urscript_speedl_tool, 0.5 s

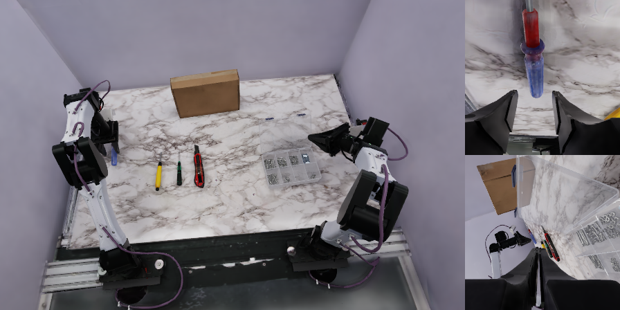R 270 790 502, -54 47 70, 26 88 -39, 0. L -490 901 522, 0 100 -2, 98 0 20, 41. Camera 949, -1 88 48, 100 2 0

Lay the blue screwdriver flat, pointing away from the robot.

speedl(in_tool([0.000, 0.000, 0.000, 0.00, 0.00, 0.00]), a=5) # right
rq_move(255) # right
speedl(in_tool([-0.013, 0.001, 0.043, -0.01, -0.06, 0.00]), a=5) # left
rq_move(139) # left
